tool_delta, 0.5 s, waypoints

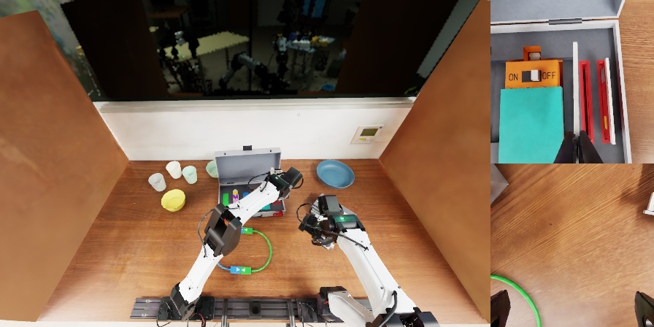R 242 742 306, -12 95 30, 80 27 -53, 77. L 119 749 509, -3 82 57, 100 1 4, 3. Camera 878, -2 74 68, 100 2 0

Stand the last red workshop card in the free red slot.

R506586530464526508501 L497513524501507497497
